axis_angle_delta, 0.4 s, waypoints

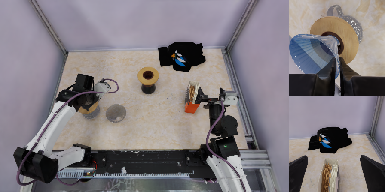R 243 -298 284, 98 -5 19, -4 -100 -7, 91. L 255 284 167, 50 3 -87, -66 -63 -40, 5. Camera -157 -31 955, 49 3 -87, 0 -100 -4

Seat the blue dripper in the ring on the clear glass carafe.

right position: 0.0 0.0 0.0; rotation: 0.15 -0.97 0.18 0.1
left position: -0.7 0.1 -1.2; rotation: -0.20 0.96 -0.17 1.9; gripper: 0.0
